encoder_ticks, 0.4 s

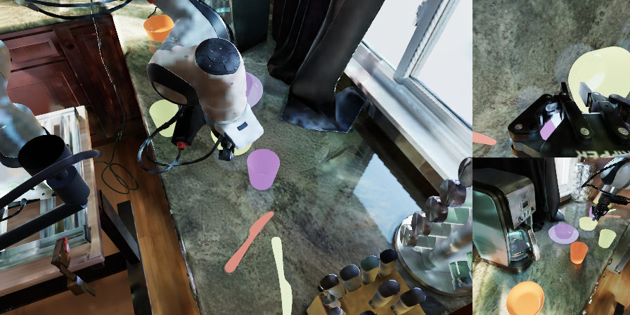R joints -4 8 -22 -132 26 138 -17, 489 -192 51, 11 21 -97, 47 85 24, 26. Camera 337 -672 679, 20 57 -80, 94 -34 -1
2002,2138,1797,550,2344,3617,1854,26

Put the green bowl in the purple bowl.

1994,2132,1804,541,2354,3624,1840,26
